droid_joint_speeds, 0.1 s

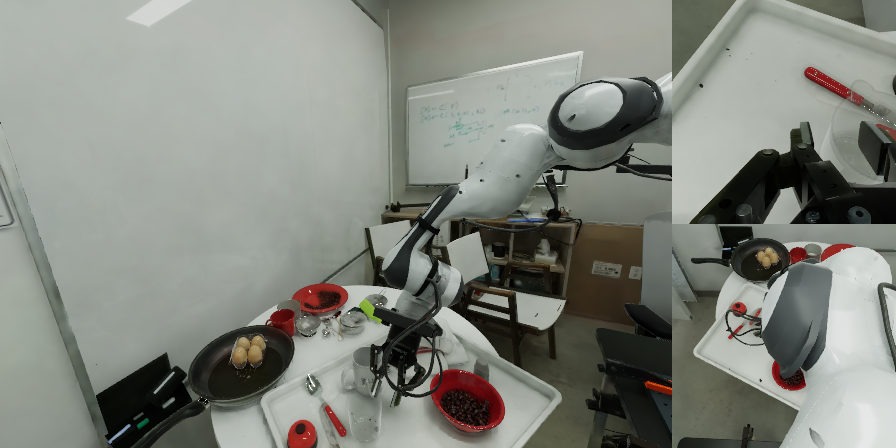R joints -26 56 23 -105 49 142 35, 593 95 113, 7 72 -69, 100 -2 7, 36. Camera 388 543 640, 55 -80 -24, -83 -55 -6

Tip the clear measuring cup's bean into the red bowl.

[0.08, 0.13, 0.00, 0.10, 0.01, 0.09, 0.00, 0.57]
